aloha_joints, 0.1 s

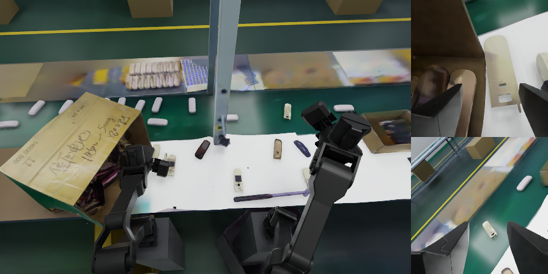R joints -30 45 70 -45 -1 33, 221 -357 374, 82 -46 -34, -58 -64 -51, 32. L joints 4 62 21 -1 3 21, 298 244 68, 74 1 -67, -21 -95 -24, 47. Camera -154 27 894, 55 -3 -84, -5 -100 0
[0.065, 1.084, 0.363, -0.015, 0.044, 0.367, 0.54, -0.532, 0.788, 1.225, -0.792, -0.014, 0.573, 0.37]

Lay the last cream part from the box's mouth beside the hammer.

[0.212, 0.916, 0.165, 0.132, 0.035, 0.459, 0.57, -0.530, 0.766, 1.227, -0.782, -0.007, 0.574, 0.38]
